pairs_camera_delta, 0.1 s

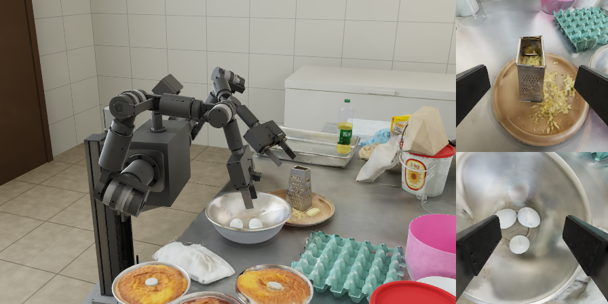R 72 151 1500, 26 92 27, -21 33 -92, 62. L 214 24 1752, 63 72 -28, -63 26 -73, 86. Base. Head 0 44. Camera 806, 0 -94 -34

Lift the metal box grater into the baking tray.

R: grip=-1 | L: position x=+2 y=+1 z=-2 rotation rx=-0.2 ry=+0.2 rz=+0.2 grip=-6 | base forward=+0 left=+0 turn_left=+0.0 | head pan=+0.0 tilt=-0.1
